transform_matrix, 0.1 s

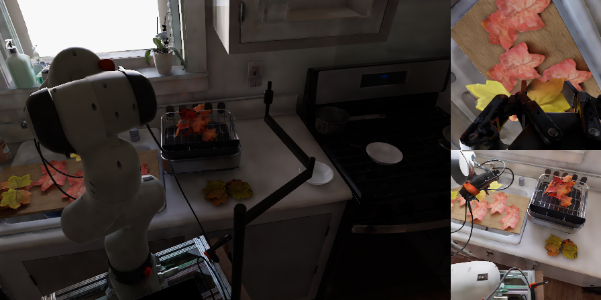R 407 16 203, 13 -10 -99, -64 75 -16, 55. Camera -635 10 936, 71 -35 -61, -44 -90 1
matrix: -0.755 -0.643 0.126 0.407 -0.655 0.749 -0.101 0.016 -0.029 -0.159 -0.987 0.203; gripper: 0.055

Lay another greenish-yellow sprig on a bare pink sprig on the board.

matrix: -0.540 -0.827 0.156 0.457 -0.842 0.531 -0.098 0.084 -0.002 -0.184 -0.983 0.171; gripper: 0.045
